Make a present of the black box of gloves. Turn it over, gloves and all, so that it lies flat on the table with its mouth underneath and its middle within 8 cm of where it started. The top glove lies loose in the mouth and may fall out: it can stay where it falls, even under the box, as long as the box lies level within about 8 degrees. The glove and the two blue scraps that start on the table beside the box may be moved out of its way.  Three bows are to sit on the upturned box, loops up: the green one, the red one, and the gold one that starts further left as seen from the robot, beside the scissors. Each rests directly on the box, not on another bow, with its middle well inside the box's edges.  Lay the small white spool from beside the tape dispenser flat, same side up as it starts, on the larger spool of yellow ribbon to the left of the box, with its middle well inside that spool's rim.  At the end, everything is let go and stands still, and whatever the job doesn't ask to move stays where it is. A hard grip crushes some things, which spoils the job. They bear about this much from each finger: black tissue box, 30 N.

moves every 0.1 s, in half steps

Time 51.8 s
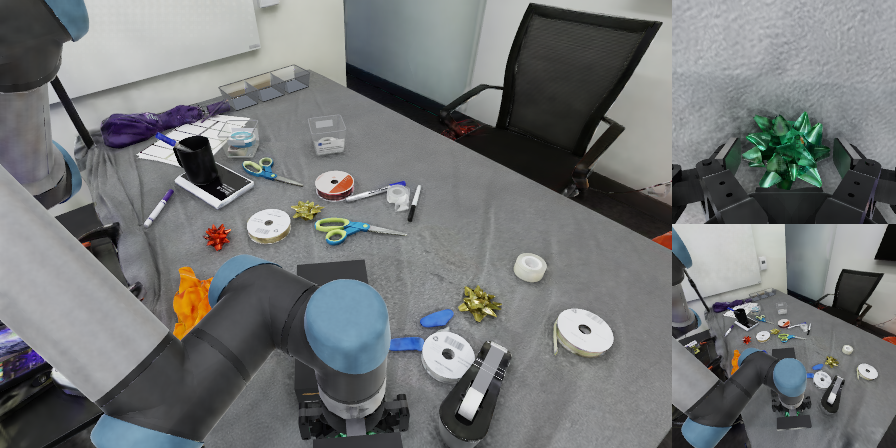C542 R506649301500600500400500494067

R500498500500500500466
R500498500500500500481
R500468500500500500489
R500440500500500500489
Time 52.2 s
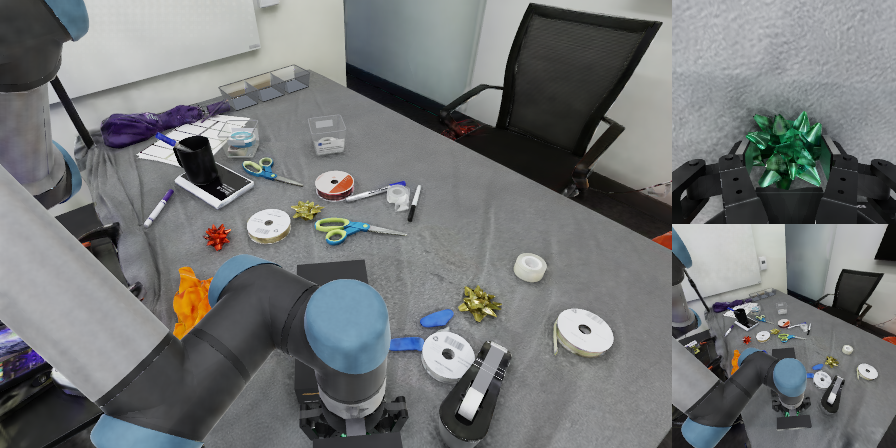C542 R505649301500600501400500494052

R500394503500500500489
R501358504
R488362545
R475378586
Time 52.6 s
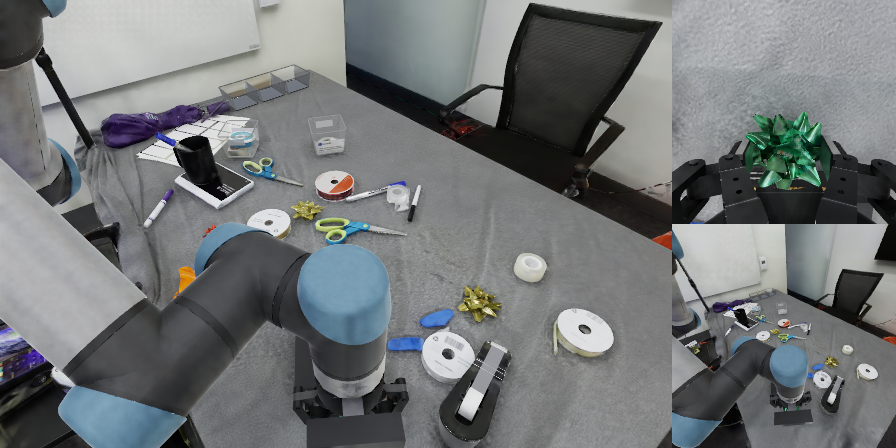C542 R505636303499600501400499494052

R462420627
R451460654499498498490
R458498635
R467524606
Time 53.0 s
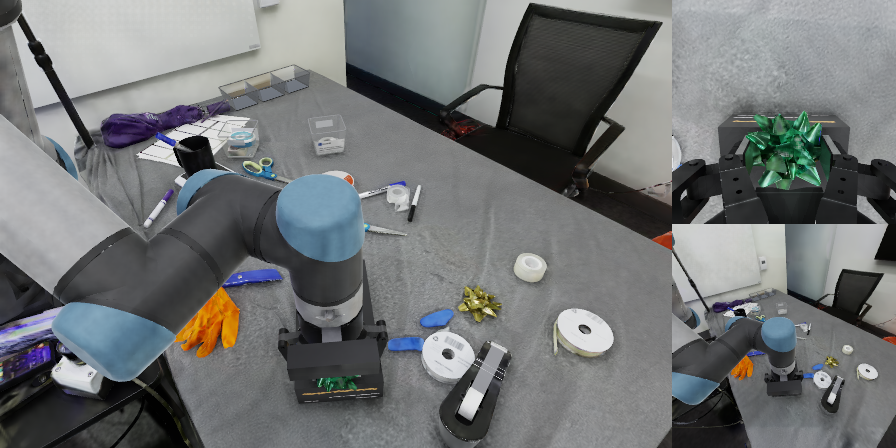C542 R500630317499600501400499494052

R479524568
R489518540
R496506522
R499500513
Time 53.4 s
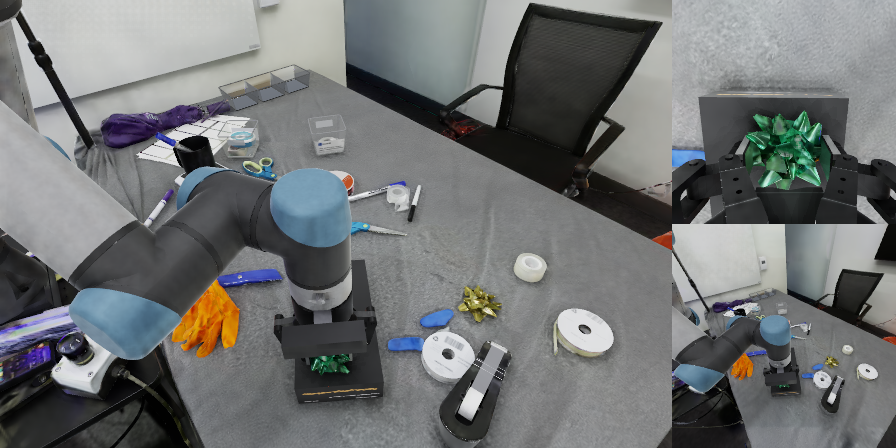C542 R497633325499600501400499493052

R502496506
R502494503
R502494503
R503494500
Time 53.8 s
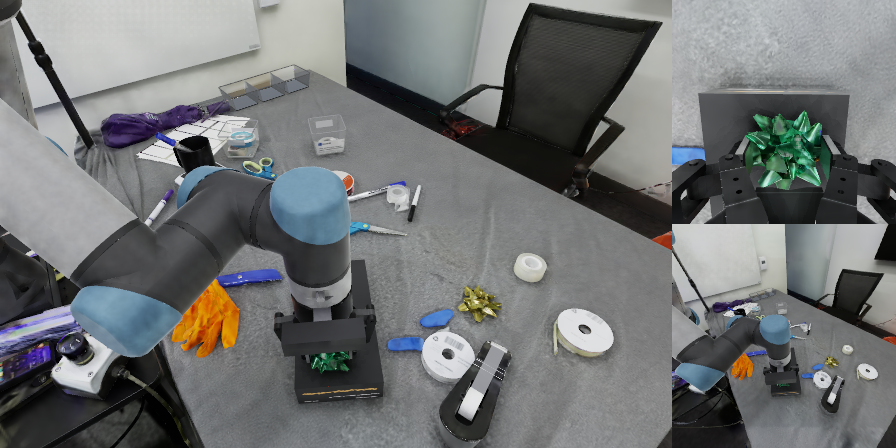C542 R497633326500600501400500493052

R501496502
R500498500
hold
hold
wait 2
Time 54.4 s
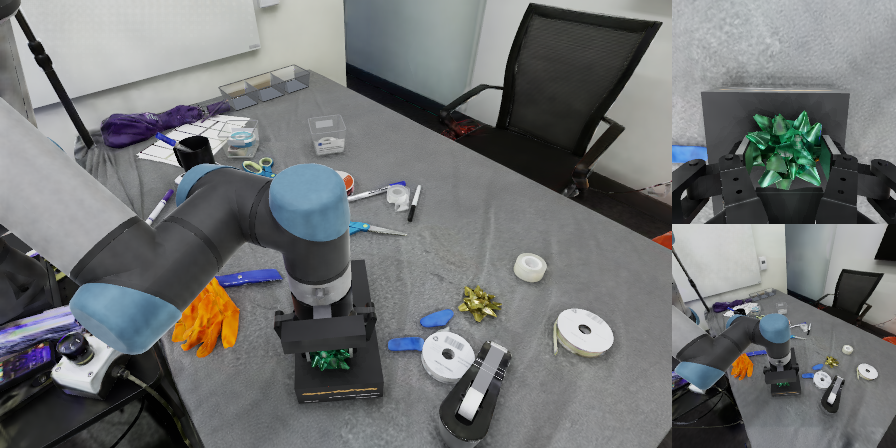C542 R498633326500600500400500493052

R499500498500500500533
R499498498500500500533
R499496498500500500533
R500494497500500500534
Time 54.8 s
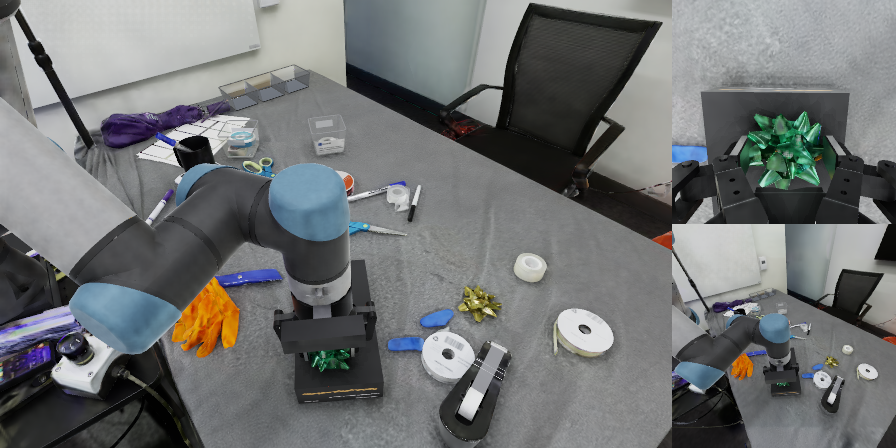C542 R498633326500600500400500493058

R500482497500500500527
R499472498500500500512
R496460532500502500500
R492450565500506500500
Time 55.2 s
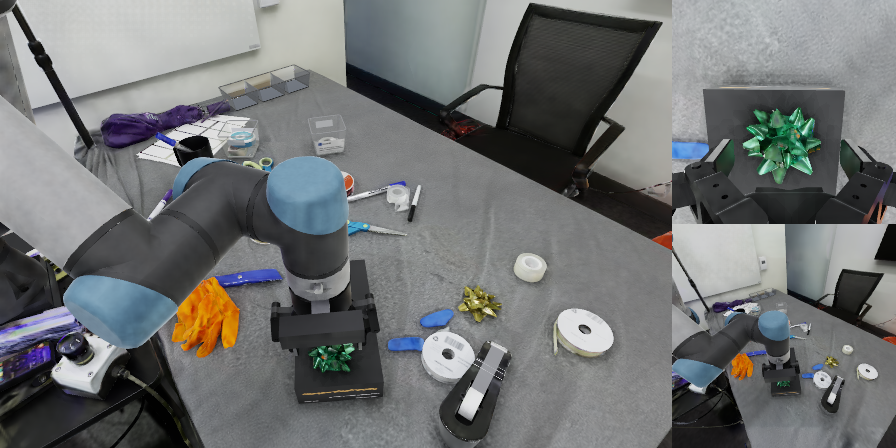C542 R497630327500600500400500494085

R484458616500510500500
R475468659500512500500
R470482690500514500500
R466490709500516500500
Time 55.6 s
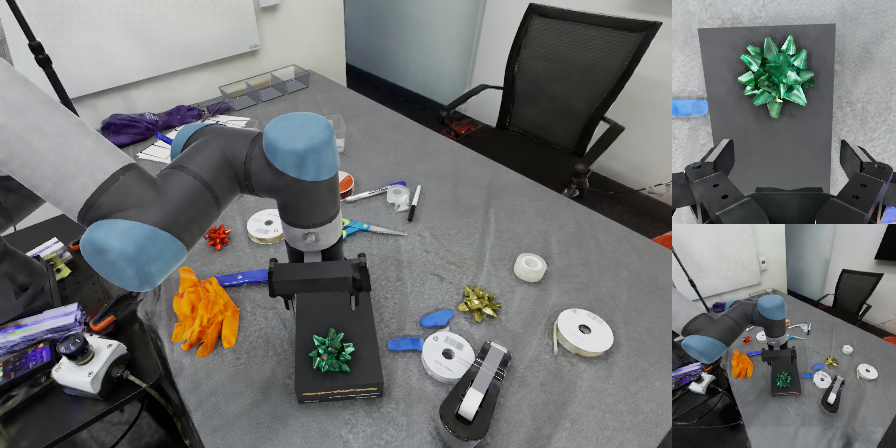C542 R495626341500600500400500498085

R465496718500516500500
R464498723500516500500
R462500725500516500500
R462500727500516500500
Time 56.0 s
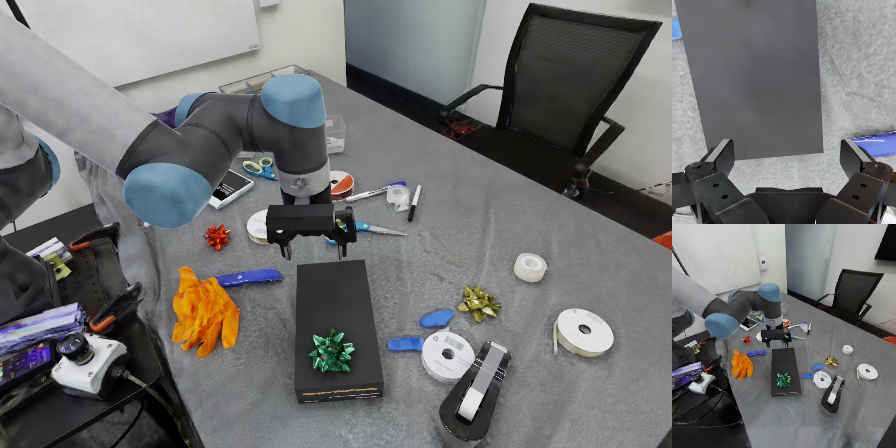C542 R491625370500600500400500505085

R462500727500516500500
R462500727500518500500
R462502725500518500500
R462504725500518500500
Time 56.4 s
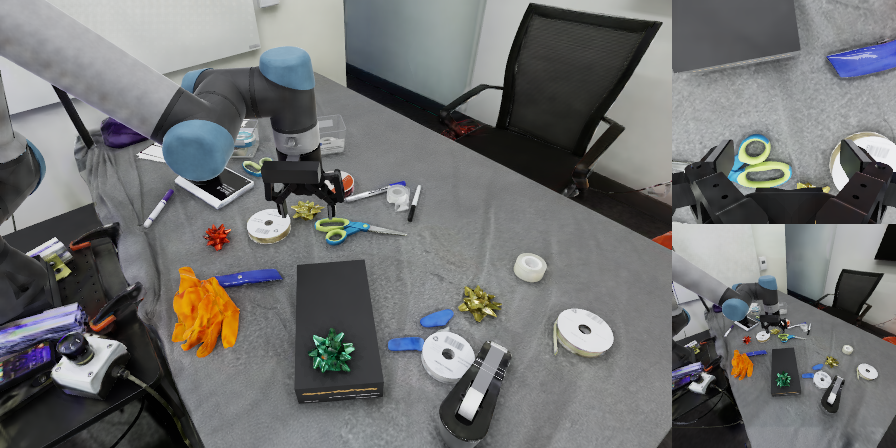C542 R486625398500600500401500512085

R466534712498516501500
R468562698500516503500
R475592652500512503500
R484610609500508500500
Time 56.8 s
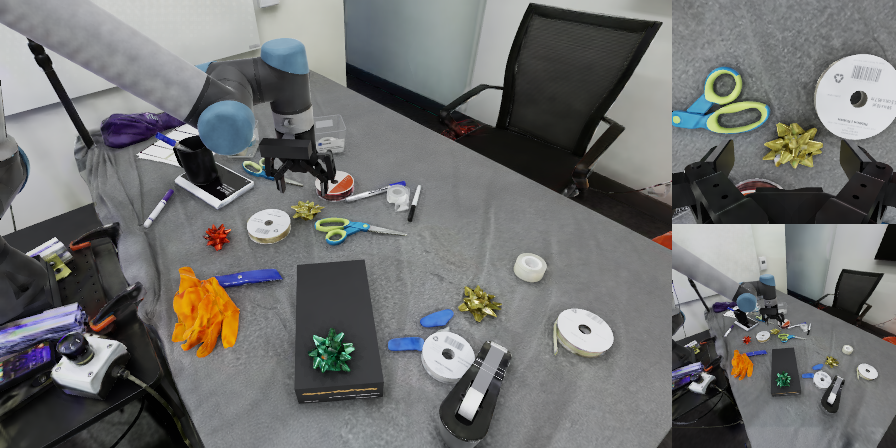C542 R483629419500600500402500518085

R490590566
R495566538
R497540520
R497524510
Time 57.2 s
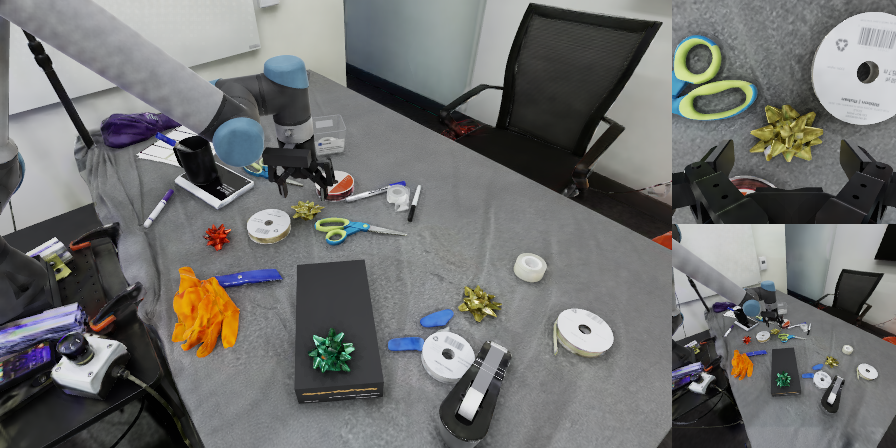C542 R482639427501600500402501520085

R498516504
R497512502
R498508501
R498506501
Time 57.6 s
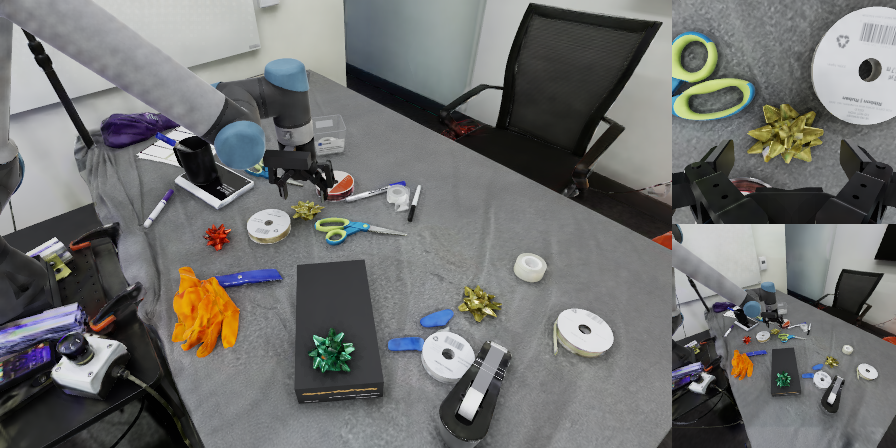C542 R482641427501600500402501520085

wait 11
R502496499
hold
hold
hold
hold
hold
hold
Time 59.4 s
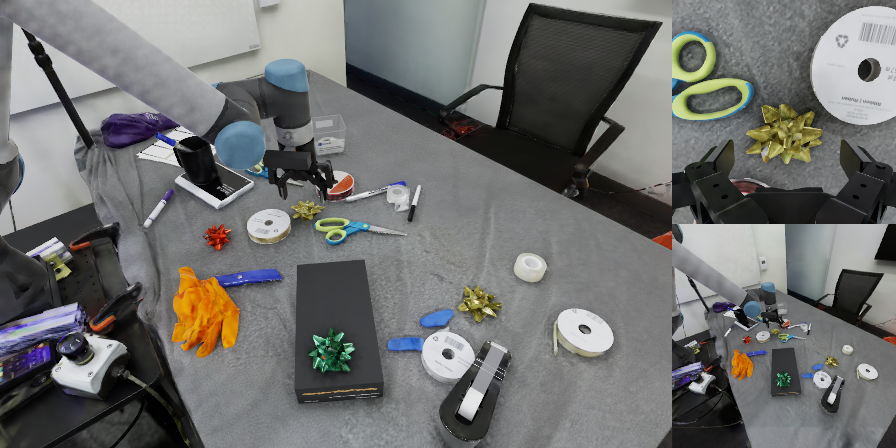C542 R482641427500600500402500520085

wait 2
R502512496501500502494
R503524493501500502494
R504540495501500502494
R502554496
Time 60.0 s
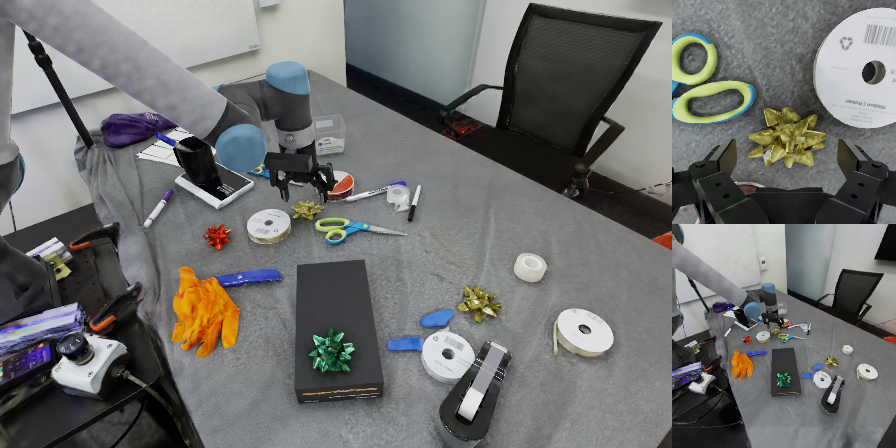C542 R482642427500600500402500520081

R500554497
R499548498
R497538500
R496530501
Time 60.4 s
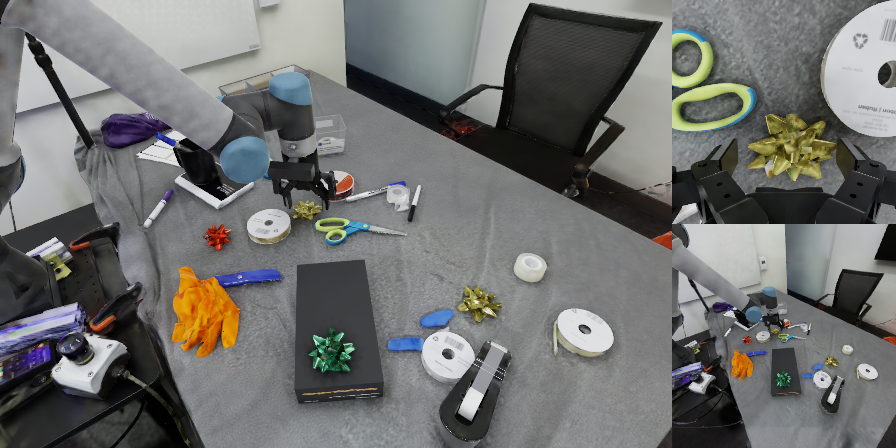C542 R483647426501600500402500520079

R494522502
R493518500
R493514500
R493512500
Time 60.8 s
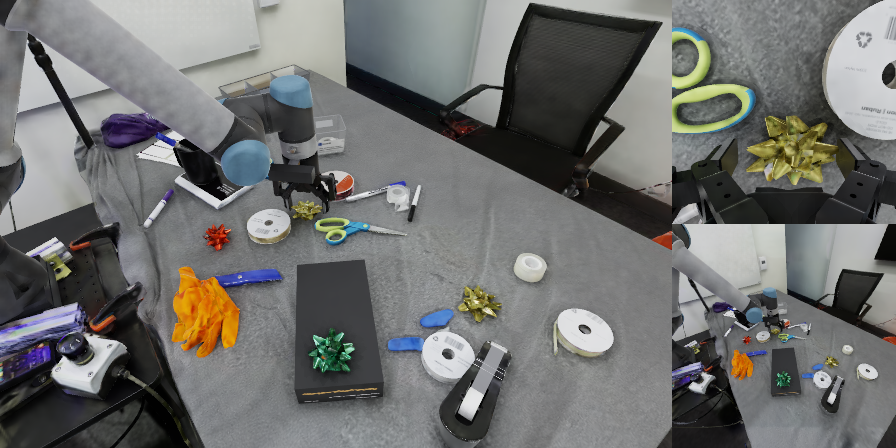C542 R483648426500600500402500520079

R493510500
R496508501
R497504500
hold
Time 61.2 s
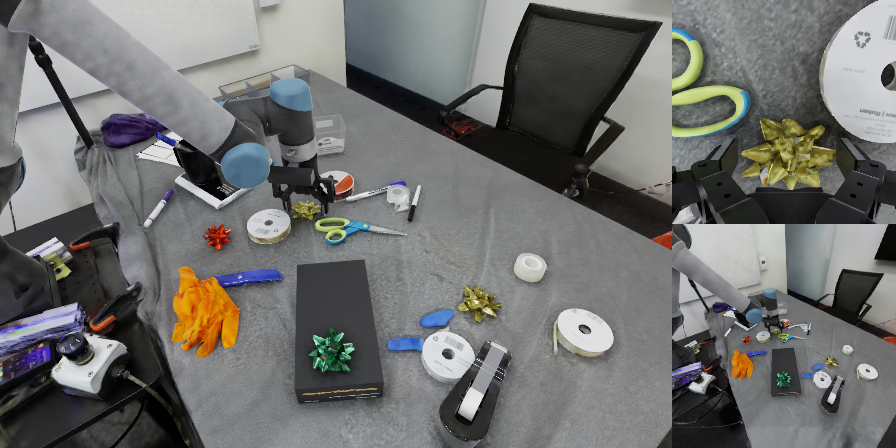C542 R482649426500600500402500520079

hold
hold
hold
R501498502499500498462
R501496502499500498462
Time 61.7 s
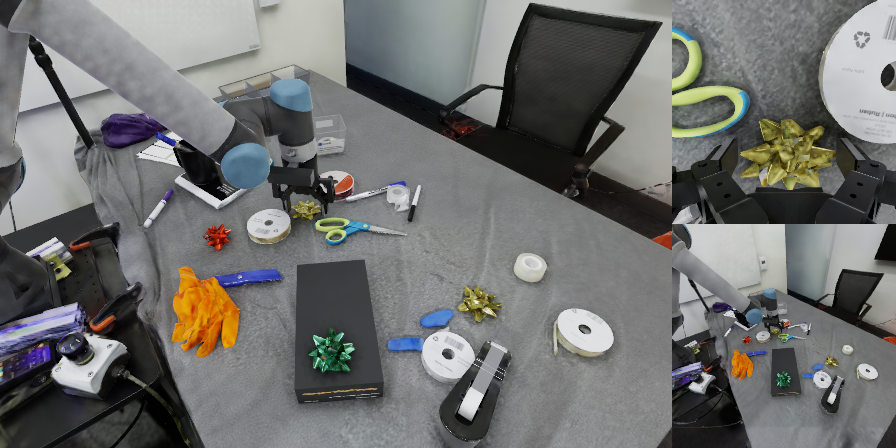C542 R482650426500600500402499520079

R501496502499500498462
R501496502
R501496502500500500472
R500494500500500500486
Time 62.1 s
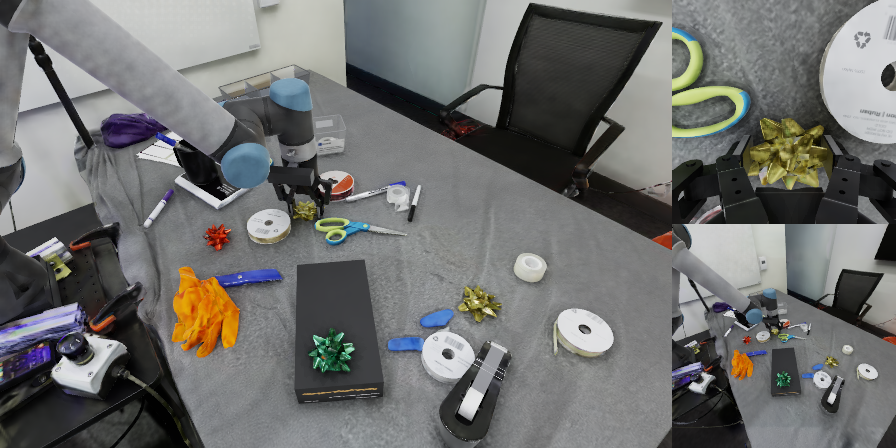C542 R482650426500600500402500520054

R500464500500500500487
R501434502500500500487
R504394485
R510362469
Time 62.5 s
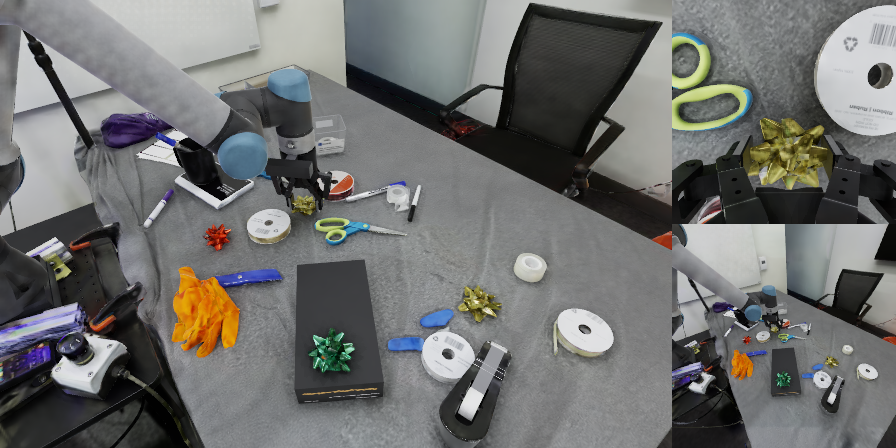C542 R482643426500600500402500520054

R524370422500494500490
R534386381500488500490
R543422343500484500490
R549450316500482500490
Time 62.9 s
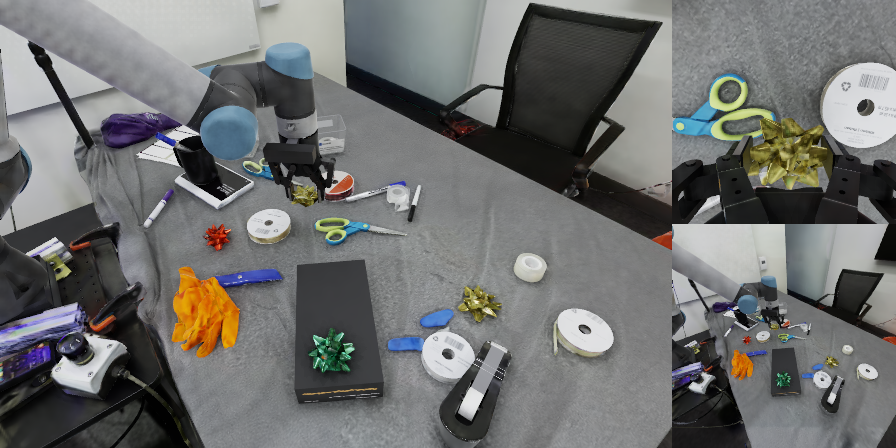C542 R484631417499600500401499517054

R554470301500480500490
R552484292500480500490
R552492288500480500490
R552496288500480500490
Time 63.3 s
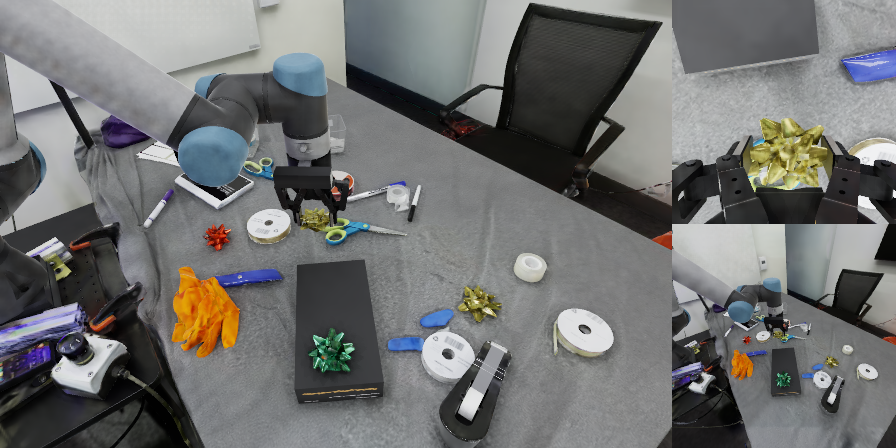C542 R492627390499600500400499508054

R552496288500480500490
R553498287500480500490
R551506291500482500490
R552514295500482500490
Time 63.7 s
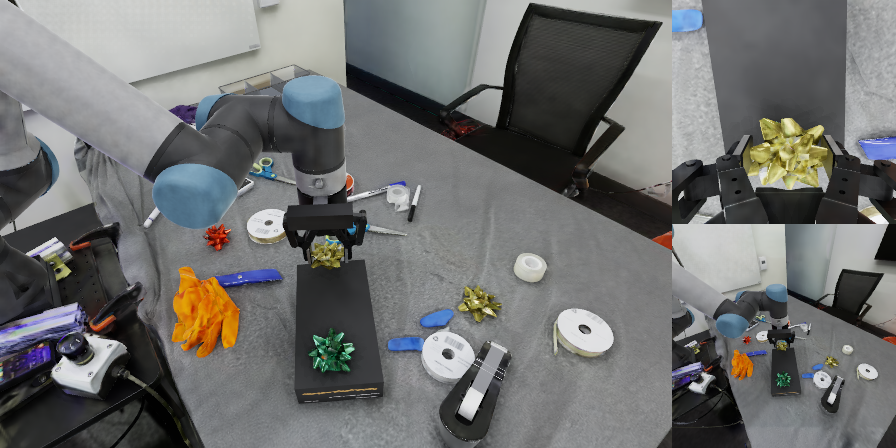C542 R498627365500600500400500500054

R540532335500486500490
R531546373500488500490
R520540417500492500490
R512530450
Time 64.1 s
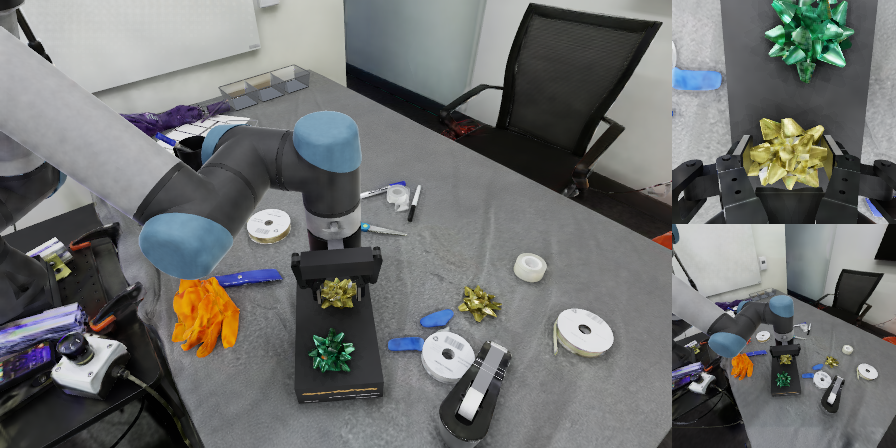C542 R502630349500600500400500495054

R508520473
R504510485
R503506490
R503504493
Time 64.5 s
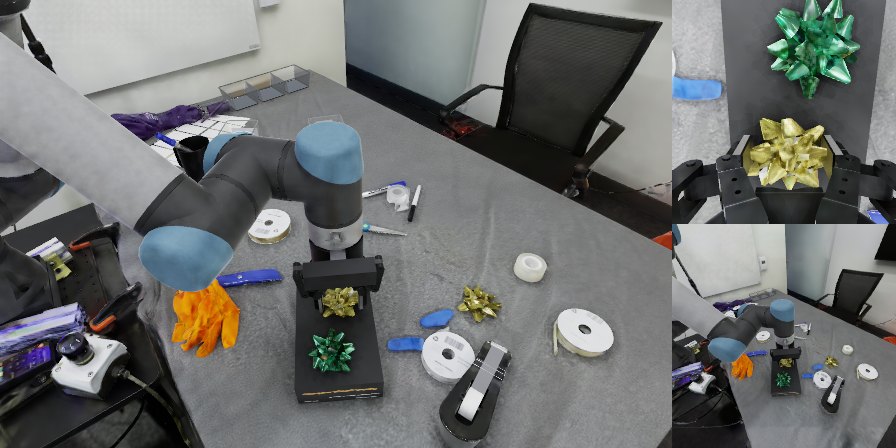C542 R502632347500600500400500494054

R504504495
R502502496
hold
hold
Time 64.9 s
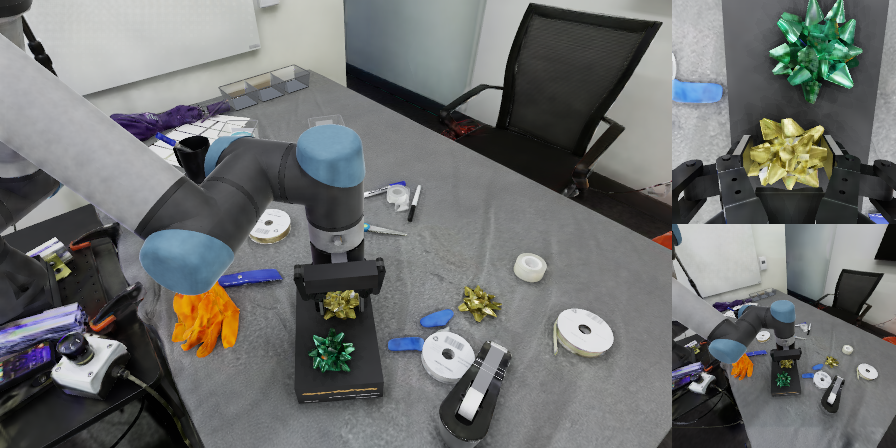C542 R502633346500600500400500494054

hold
hold
hold
R500498503500502500531
R500496503500502500531
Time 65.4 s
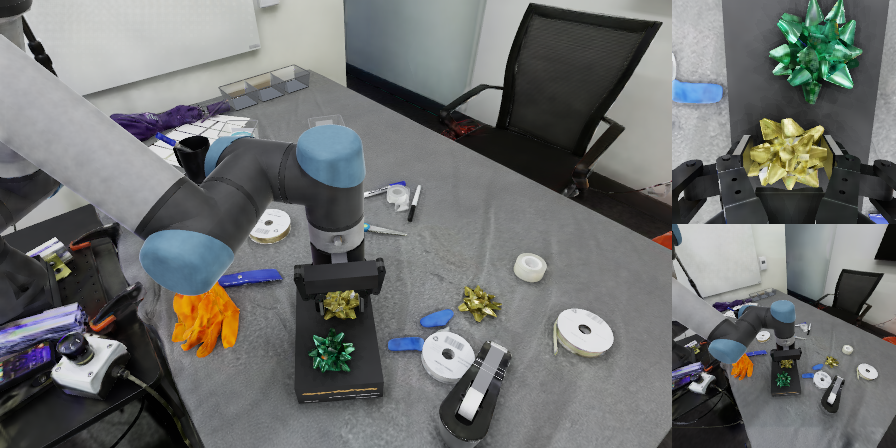C542 R502633346500600500400500494054

R500494503500500500531
R498492501500500500531
R501480502500500500526
R501470502500500500510
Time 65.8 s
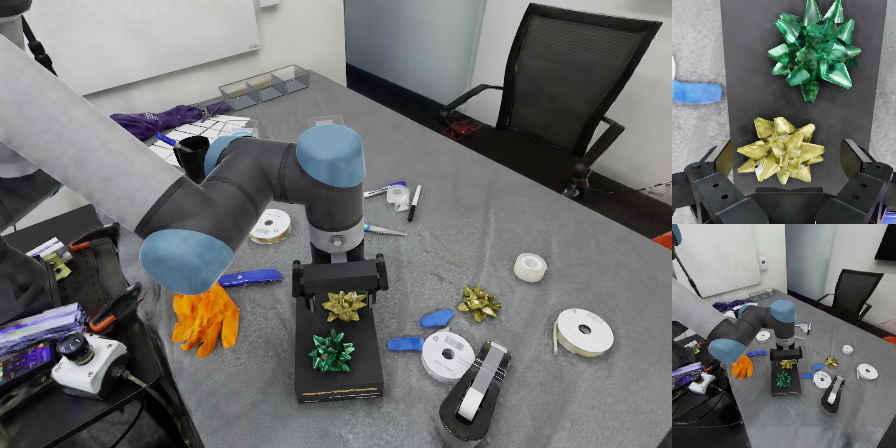C542 R502633346500600500400499494085

R527456496500482500500
R554446489502466499500
R598452480502444499500
R636462471502428499500
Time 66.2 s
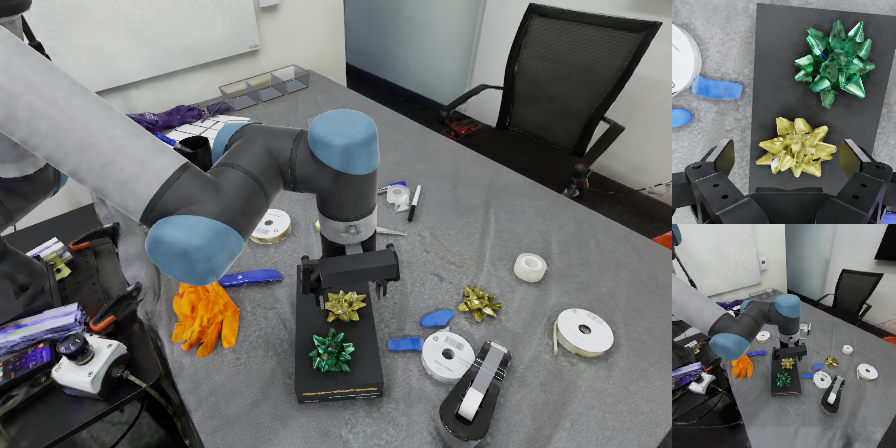C542 R508627344500600500402500482085

R662486467500412500500
R677506464500402500500
R663544468500410500500
R646576471500420500500
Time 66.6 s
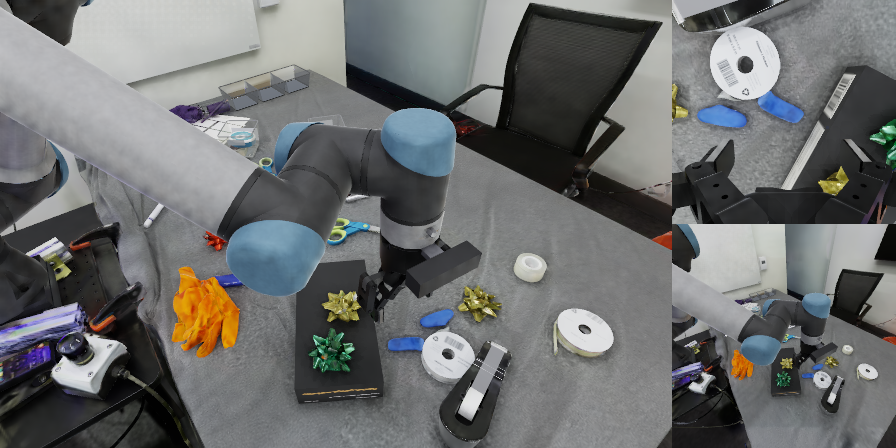C542 R528627340500600500415500448085

R605596480500444500500
R572606488500464500500
R541584496501480502500
R522558499501490502500
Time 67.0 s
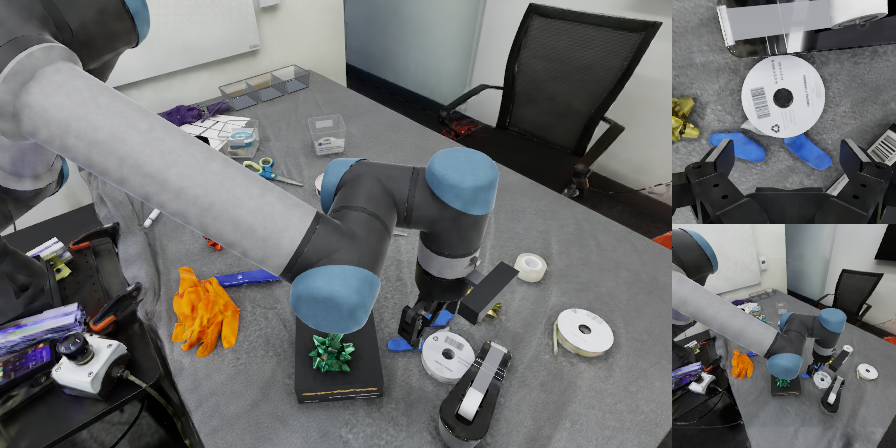C542 R539638337500600500426500433085

R511534502
R505518504
R503510505
R502506503
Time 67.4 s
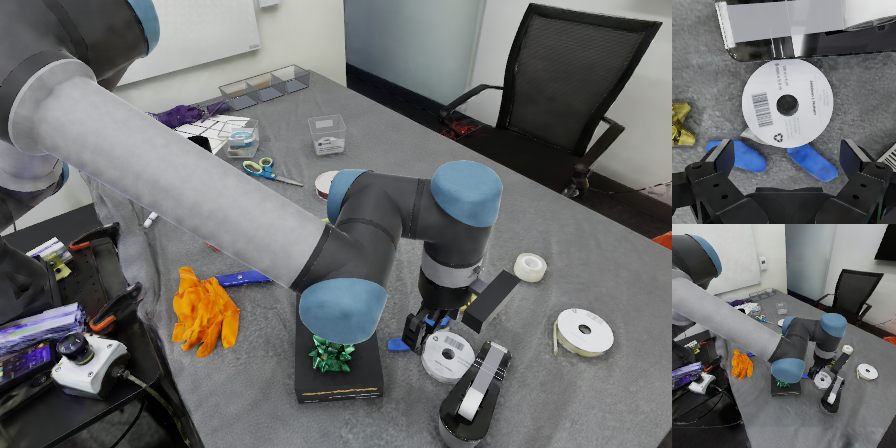C542 R540641337500600500427500432085

R501502504
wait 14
R499508496
R498518494
R498532494
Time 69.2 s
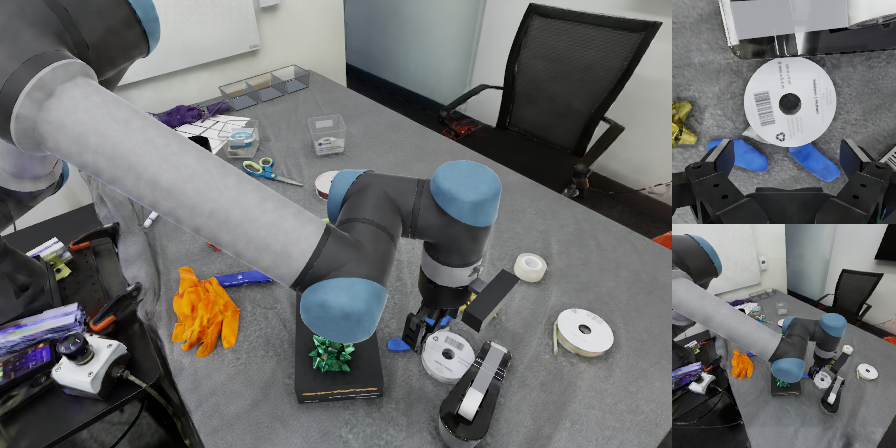C542 R540642338500600500427500432085

R498544494
R499550496
R498552497
R499544496
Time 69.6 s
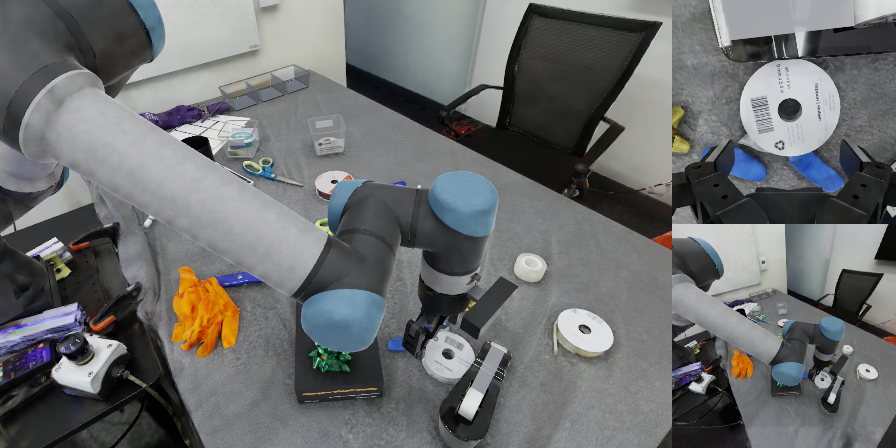C542 R540646337500600500427500432085

R499538496
R507530485
R514524478
R524520471
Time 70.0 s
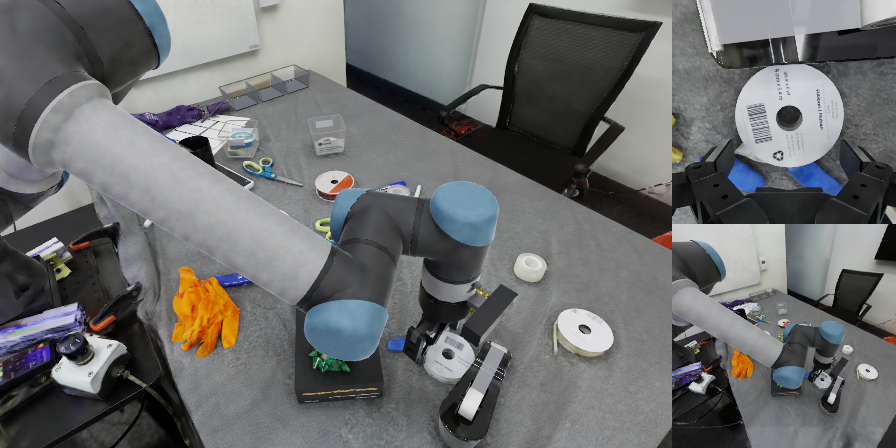C542 R541648336500600500427500432085

R527516466
R525514470
R520512473
R513512481
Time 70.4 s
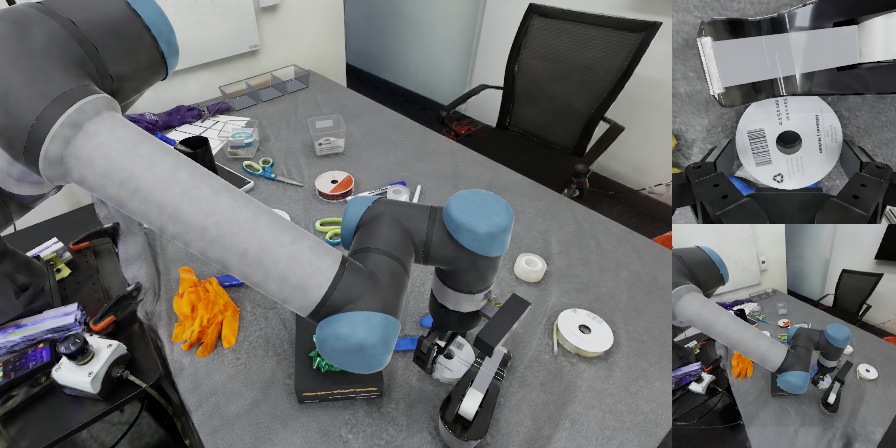C542 R544649333500600500427500432085

R508512487
R504512492
R501510494
R500510497
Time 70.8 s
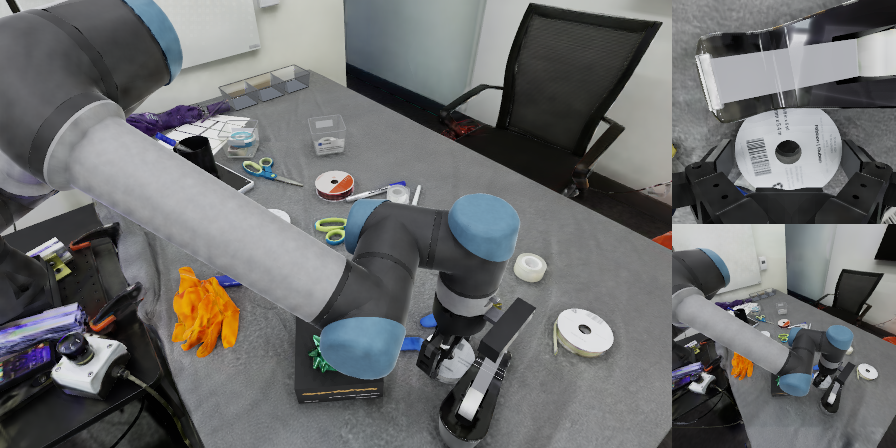C542 R545650332500600500427500432085

R499508498
R500504500
hold
hold
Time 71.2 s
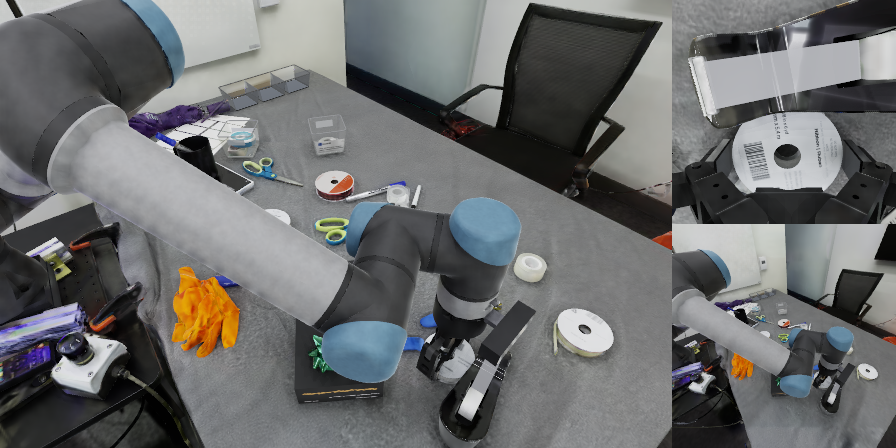C542 R545651331499600501427500432085

hold
hold
R500496500499500498460
R500496500499500498460
R500494500499500498460
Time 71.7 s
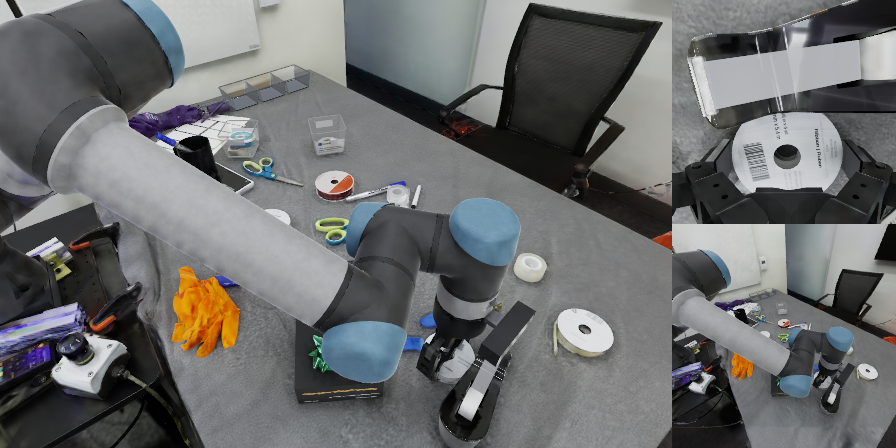C542 R545651331500600500427500432082

R498492501
R498462501500500500463
R498432501500500500463
R496388505500500500463
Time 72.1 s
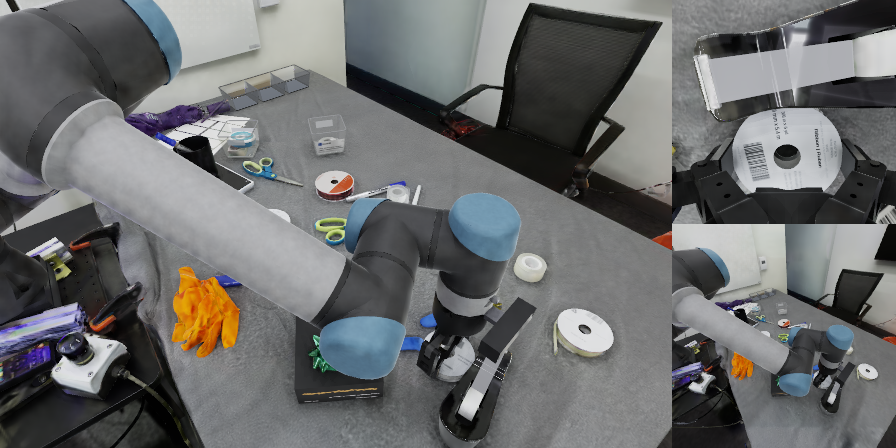C542 R544648331500600500427500432079

R492354510
R466350539
R438356568499504498490
R405394601
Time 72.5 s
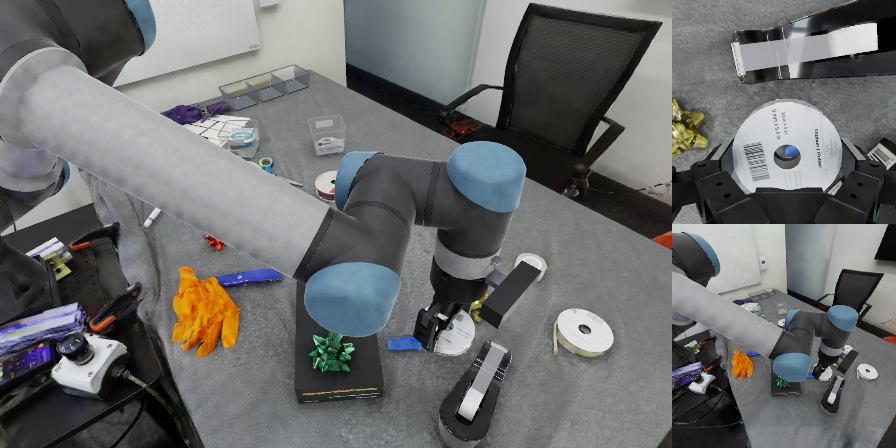C542 R541631335500600500427500432079

R379430624499508498490
R363460640500508500490
R355478648500508500490
R350488652500508500490
